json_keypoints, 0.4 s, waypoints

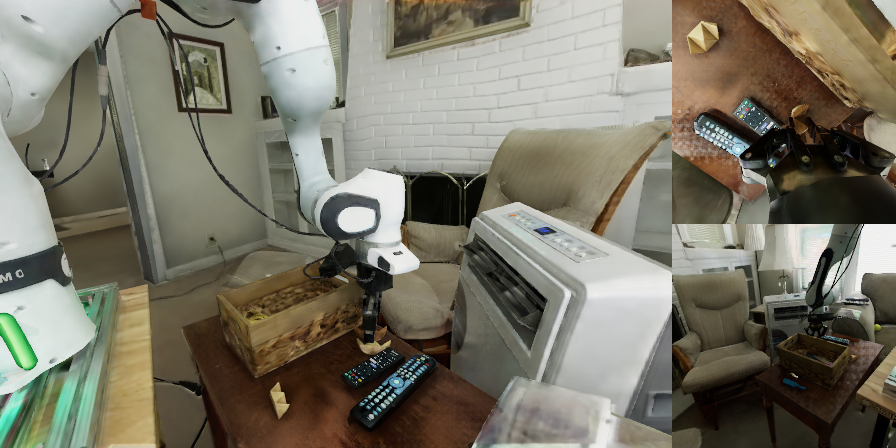R 521 -32 47, -10 8 -99, 66 75 -1, 23. Camera 177 -549 452, 46 85 -25, 87 -49 -7
{"arm": {"points": [533.1, -41.1, 166.2, 506.8, -48.4, 47.3, 535.6, -15.8, 46.9]}}

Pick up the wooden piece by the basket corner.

{"arm": {"points": [534.7, -43.7, 157.8, 518.5, -42.9, 38.5, 532.0, -28.2, 38.4]}}
